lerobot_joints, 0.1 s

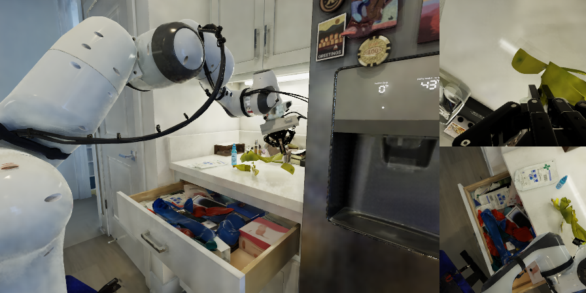R joints -11 36 -6 -76 0 140 -31, 814 -223 134, 44 -17 -88, -21 94 -28, 9. Camera -112 -374 293, 89 43 -16, 44 -90 0
{"j1.pos": -10.6, "j2.pos": 36.4, "j3.pos": -5.5, "j4.pos": -75.7, "j5.pos": -0.5, "j6.pos": 140.2, "j7.pos": -30.9, "grip.pos": 10}

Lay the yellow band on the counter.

{"j1.pos": -13.2, "j2.pos": 42.8, "j3.pos": -4.7, "j4.pos": -70.4, "j5.pos": 0.5, "j6.pos": 143.1, "j7.pos": -34.2, "grip.pos": 0}
